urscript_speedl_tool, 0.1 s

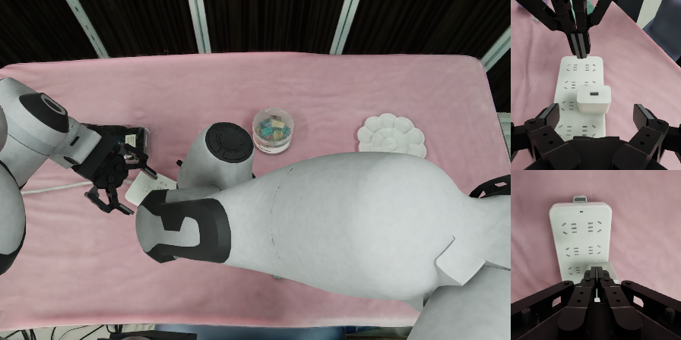R -160 752 236, -37 93 2, -44 -16 -88, 1. L -259 760 261, 61 72 -33, -46 -1 -89, 85. Camera 871, -1 92 39, 100 1 0

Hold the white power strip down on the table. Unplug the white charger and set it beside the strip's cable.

speedl(in_tool([-0.003, 0.001, -0.003, 0.00, 0.00, 0.00]), a=5) # right
rq_move(254) # right
speedl(in_tool([0.002, -0.001, 0.004, -0.01, -0.03, 0.00]), a=5) # left
rq_move(0) # left
